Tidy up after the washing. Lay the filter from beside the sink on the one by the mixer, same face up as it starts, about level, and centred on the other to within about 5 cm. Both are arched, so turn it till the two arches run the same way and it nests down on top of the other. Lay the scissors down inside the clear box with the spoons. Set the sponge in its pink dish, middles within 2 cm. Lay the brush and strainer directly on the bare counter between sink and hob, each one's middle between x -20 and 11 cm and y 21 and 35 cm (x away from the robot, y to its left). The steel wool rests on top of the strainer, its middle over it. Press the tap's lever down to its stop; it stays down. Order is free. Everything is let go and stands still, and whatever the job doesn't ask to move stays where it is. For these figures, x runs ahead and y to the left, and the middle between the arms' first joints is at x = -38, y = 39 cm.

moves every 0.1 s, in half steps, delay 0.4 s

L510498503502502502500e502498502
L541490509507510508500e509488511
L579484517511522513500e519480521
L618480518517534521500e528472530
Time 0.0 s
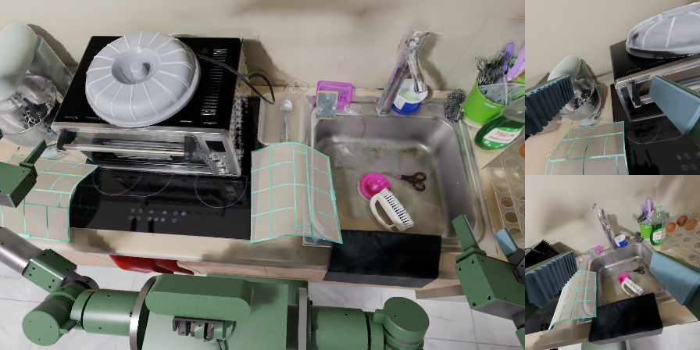C566 R595640281507536593593532480086e650663187 L360638334505533594594530484086e298663296

L649482512522542527500e535466536
L672490500524548530500e543460539
L687502483526554532500e549458543
L694516460526560534500e553458542
L690530439526562534500e555458540
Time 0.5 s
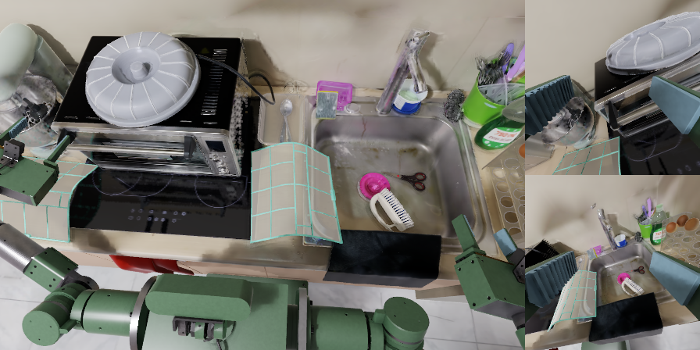C566 R595640281507537593593532480086e650663187 L380635337521525594585543470086e302659300

L673542422524560530500e557460536
L652554411522558531500e557464534
L626558407520554527500e552468528
L594552415515544521500e544474521
L564542433511532515500e533480516
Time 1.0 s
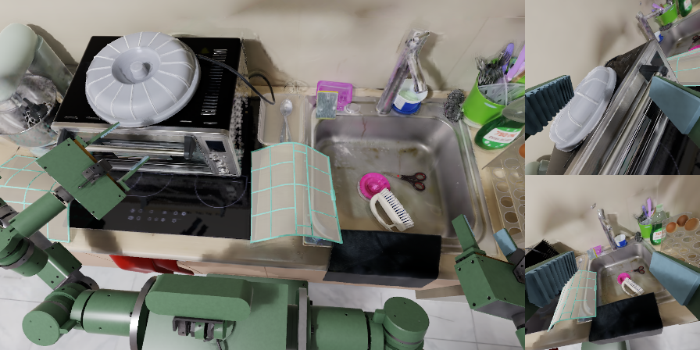C566 R595640281507537593593532480086e650663187 L429639328562517576545573448086e314650311

L533526460509518509500e521488509
L511508483504506504500e508494503
L504500496
hold
hold
